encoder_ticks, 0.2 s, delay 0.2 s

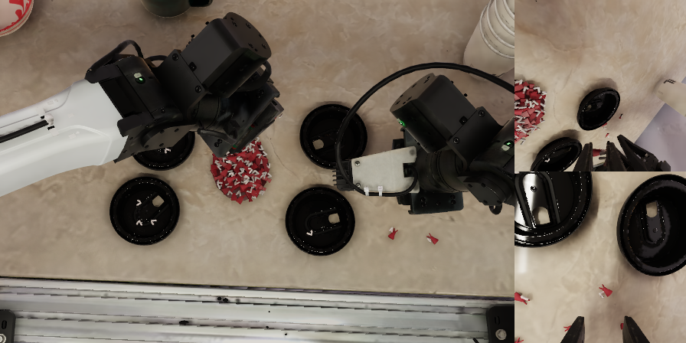R joints 45 83 46 -37 -1 -50, 200 -190 53, 18 22 -96, 98 8 20, 32. L joints -56 111 82 -26 6 -96, 266 -23 106, 23 -54 -81, 55 -61 57, 13. Camera 1 6 860, 24 -2 -97, -1 -100 1
2563,2988,2576,1628,2031,1477,32,1415,3307,2983,1755,2122,955,13

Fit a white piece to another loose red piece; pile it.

2553,3040,2588,1531,2049,1391,32,1384,3474,3271,1339,2057,1032,9
